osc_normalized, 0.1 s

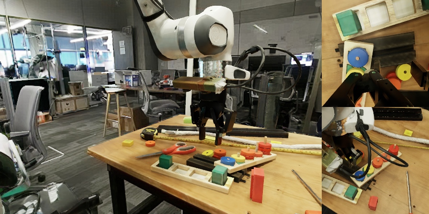R 518 17 80, -9 -1 -100, 2 100 -2, 48. Camera 63 -305 298, 63 74 -22, 76 -65 -3

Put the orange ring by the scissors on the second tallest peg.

[-0.007, 0.090, 0.000, 0.004, -0.007, 0.054, -0.16]
